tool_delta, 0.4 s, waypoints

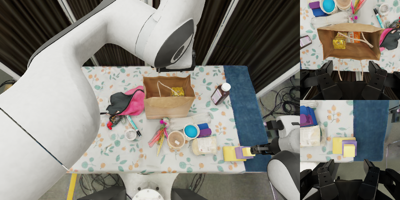R 404 671 66, 0 100 1, 100 0 0, 58. L 56 508 329, 0 100 8, -100 0 -3, 70. Camera 874, -3 92 38, 100 3 0

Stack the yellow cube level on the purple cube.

R500500497500500500501 L500500500500500500499
